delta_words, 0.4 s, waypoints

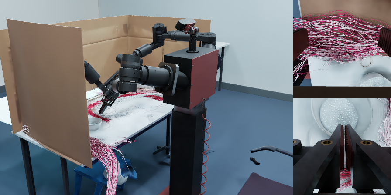R -293 749 1783, -50 85 -18, -72 -28 64, 2. L -388 655 1479, -1 100 -3, -82 1 58, 86. Camera 848, 0 34 94, 100 0 0

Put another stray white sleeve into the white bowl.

R left 54 down 43 near 34 tipnear 3 cw 3 tipleft 6 close 2 L right 0
